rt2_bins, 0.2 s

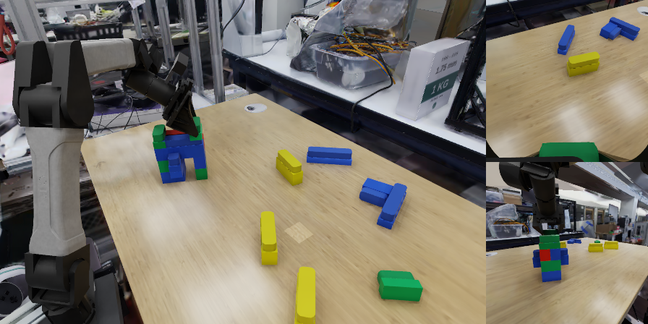R 340 310 148, 75 -27 -61, -32 -95 3, 59. Camera 161 -406 514, 34 76 -55, 90 -43 -5

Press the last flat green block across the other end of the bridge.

0 128 128 124 127 127 128 194
